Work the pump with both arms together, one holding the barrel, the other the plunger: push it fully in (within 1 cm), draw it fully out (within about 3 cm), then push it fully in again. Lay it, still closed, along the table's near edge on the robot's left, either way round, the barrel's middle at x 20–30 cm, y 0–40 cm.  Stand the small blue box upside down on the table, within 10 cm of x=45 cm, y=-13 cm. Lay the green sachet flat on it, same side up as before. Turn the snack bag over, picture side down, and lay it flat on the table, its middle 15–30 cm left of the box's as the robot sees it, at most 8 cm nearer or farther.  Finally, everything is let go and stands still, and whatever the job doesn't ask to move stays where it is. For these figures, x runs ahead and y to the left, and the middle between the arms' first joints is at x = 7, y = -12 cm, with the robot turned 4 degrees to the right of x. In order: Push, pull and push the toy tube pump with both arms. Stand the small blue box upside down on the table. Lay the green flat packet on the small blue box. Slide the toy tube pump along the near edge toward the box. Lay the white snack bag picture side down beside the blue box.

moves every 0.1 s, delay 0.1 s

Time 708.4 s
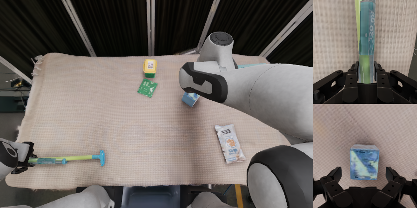C568 R551684347500600500581500441085e559555250 L361708262501599488501488401025e415552239

L498501501
hold
hold
hold
hold
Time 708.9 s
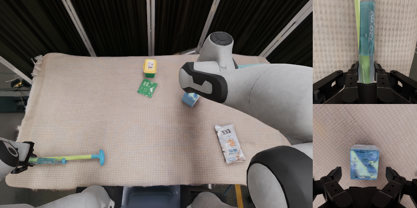C568 R551684347500600500581500441085e559555249 L361709263500599488500488401025e415552240

hold
hold
hold
hold
hold
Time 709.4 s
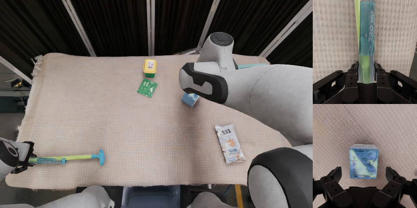C568 R552684346500600500581500441085e559555249 L361709263500599488500488401025e415552240

hold
R500513501500501500500 L501499500500499499540
R500525501500503500500 L501499500500499499540
R500535501500503500500 L502499500500499499540
R500541502499503500500 L502498500500500499540
R499542504499503500500 L502485500500500499540
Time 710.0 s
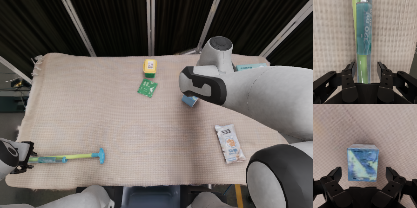C568 R552688345500600501581500441085e559556251 L361709263500599488501488401047e415552239

R499541505 L502472500500500499534
R499530506 L516455509500499488525
R499519506 L531443518502499476516
R499510506 L545446529503499470507
R498505507 L553454535504501469500
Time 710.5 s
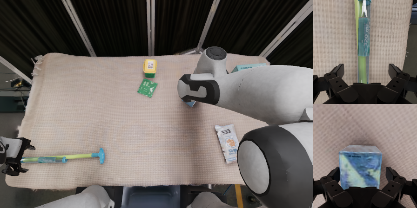C568 R552699345500600500580500440085e559559257 L365699265513598486503486401085e419549230

R498504507 L547469529503502475500
R498504507 L538481521502503480500
R499504507 L522491511501503488500
R499504506 L511497504500503493500
R500504504 L503500500500503496500
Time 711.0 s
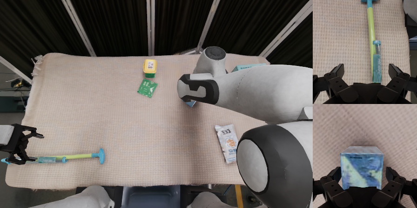C568 R552699346500600501579500439085e559560258 L380688275538592491501490401085e421548224

R500503502 L501501498500503497500
L500501498499503498500
L499501498499503498500
R500498499 L499501498
R500498498
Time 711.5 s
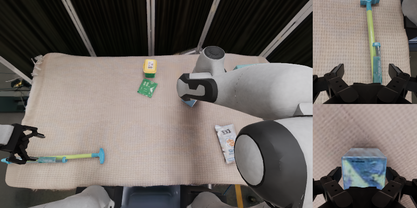C568 R552700347500600500579500439085e559561259 L380688275540591490499490401085e421548224

R500498498
R500498498
R500498498
R500498498
R500498498
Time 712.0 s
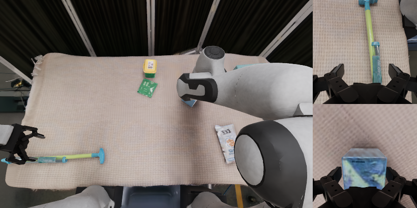C568 R552700347500600500579500439085e559561259 L380688274541591489498489401085e421548226

R500498498
R500498498
R500498498
R500498498
R500498499
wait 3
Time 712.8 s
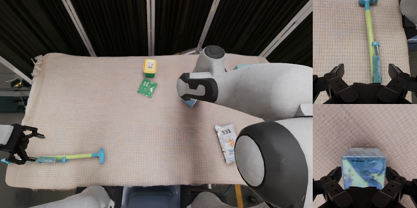C568 R552700347500600500579500439085e559561259 L380688274541591489498489401085e421548226

hold
hold
R500501499500500500460 L510497506501499498500
R500501499500500500460 L519495512501499497500
R500501499500500500460 L538491523501499492500
R500501499500500500460 L553489532500499488500
